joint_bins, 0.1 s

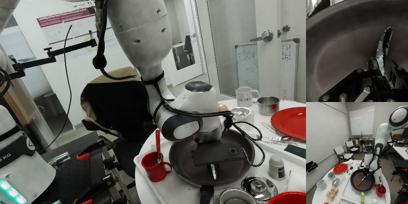R joints -27 61 12 -116 -10 178 -70, 525 -81 32, 10 15 -98, -85 52 0, 17. Camera 240 -477 510, 31 89 -35, 87 -41 -28

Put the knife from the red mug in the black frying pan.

128 128 128 128 128 128 128 0
